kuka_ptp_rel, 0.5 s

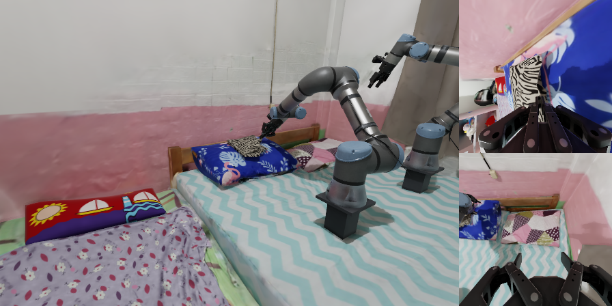R joints -72 -54 -112 -78 81 16, 375 -416 546, 46 -2 -89, -1 -100 1, 87. L joints -106 -136 -76 -55 135 -5, 738 190 217, 25 67 -70, -8 -71 -70, 9. Camera -470 1197 612, 81 -50 -31, -53 -85 0

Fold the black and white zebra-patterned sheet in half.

L: PTP_REL {A1 -0.16, A2 -0.57, A3 0.13, A4 0.28, A5 0.01, A6 -0.22}
L: GRIP(0.3)
